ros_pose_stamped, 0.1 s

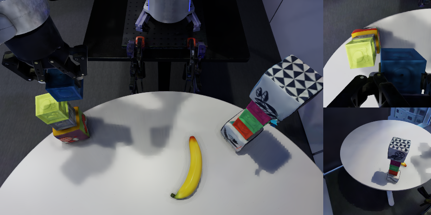R 436 -224 253, -1 -3 -100, -16 99 -3, 49. Camera 673 -19 615, -45 -1 -89, -2 100 0
pose: {position: {x: 0.4363, y: -0.2240, z: 0.2525}, orientation: {x: 0.078, y: -0.997, z: 0.013, w: 0.005}}
gripper: {position: 0.0485}

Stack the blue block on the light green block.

pose: {position: {x: 0.4460, y: -0.2646, z: 0.2615}, orientation: {x: 0.123, y: -0.992, z: 0.000, w: 0.001}}
gripper: {position: 0.0083}
